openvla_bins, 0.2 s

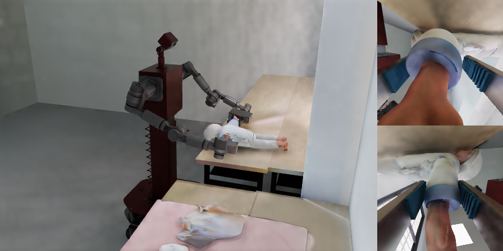R 214 82 2074, 22 -22 95, -97 -16 19, 46. L 298 -18 2399, -43 40 -81, 90 27 -34, 74. Base. Camera 888, 0 -94 -34

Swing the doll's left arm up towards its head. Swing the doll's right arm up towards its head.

128 128 128 128 128 129 17 128 128 128 128 128 128 255 128 128 128
